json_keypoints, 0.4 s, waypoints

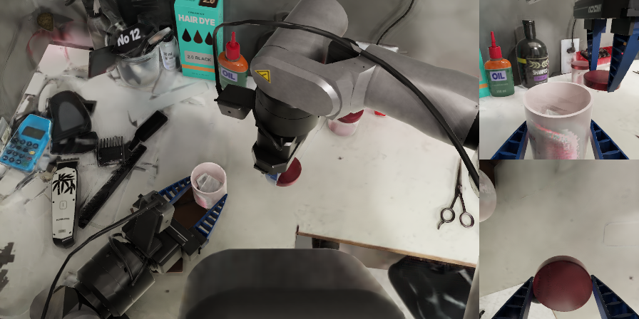R 414 -77 99, 0 0 -100, 86 -51 0, 55. L 381 41 86, 74 -67 0, -67 -74 0, 53. Camera -1 10 857, 49 -2 -87, -2 -100 1
{"right": {"points": [414.6, -77.1, 219.2, 381.9, -58.0, 99.3, 446.3, -96.4, 99.1]}, "left": {"points": [291.7, 121.4, 86.2, 356.7, 14.2, 86.0, 405.3, 68.3, 86.0]}}

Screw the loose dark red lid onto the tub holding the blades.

{"right": {"points": [404.8, -27.2, 269.2, 388.5, -22.5, 149.2, 421.4, -31.5, 149.2]}, "left": {"points": [291.4, 120.2, 86.3, 371.7, 29.6, 86.0, 392.2, 53.2, 85.8]}}
